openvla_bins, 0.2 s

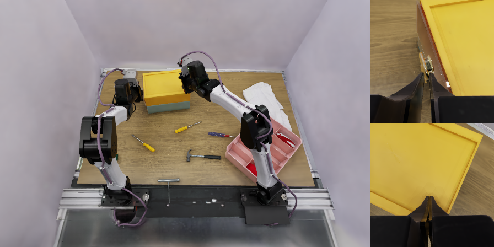R -9 -191 1022, -48 -34 81, 82 -49 28, 0. L -229 -165 1048, 19 -59 78, 98 7 -18, 7. Camera 961, 1 -49 -87

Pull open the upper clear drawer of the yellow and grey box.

128 128 128 128 128 128 0 112 130 126 127 127 128 0
